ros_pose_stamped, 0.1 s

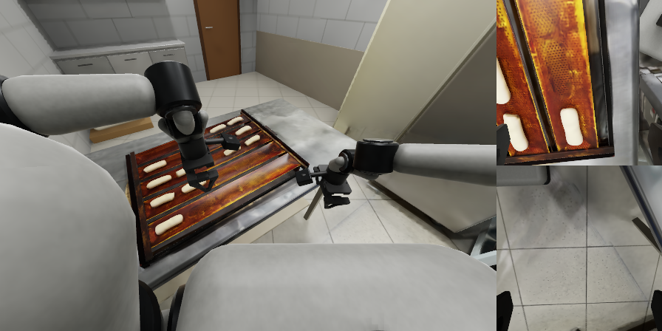R 361 -192 123, 3 -2 -100, 100 -1 3, 89. L 347 183 232, 0 -1 -100, -91 -41 0, 90. Base. Camera 64 59 568, 69 0 -72, 0 -100 0
right_pose: {position: {x: 0.3609, y: -0.1920, z: 0.1227}, orientation: {x: 0.712, y: 0.702, z: 0.005, w: 0.017}}
right_gripper: {position: 0.0892}
left_pose: {position: {x: 0.3470, y: 0.1831, z: 0.2318}, orientation: {x: 0.839, y: -0.544, z: 0.004, w: 0.003}}
left_gripper: {position: 0.0895}
base: {forward: 0.0000, left: 0.0000, turn_left: 0.000}

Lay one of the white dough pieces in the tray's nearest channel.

right_pose: {position: {x: 0.3609, y: -0.1920, z: 0.1227}, orientation: {x: 0.711, y: 0.703, z: 0.006, w: 0.017}}
left_pose: {position: {x: 0.3469, y: 0.1831, z: 0.2318}, orientation: {x: 0.839, y: -0.544, z: 0.003, w: 0.004}}
left_gripper: {position: 0.0894}
base: {forward: 0.0096, left: 0.0037, turn_left: -0.011}
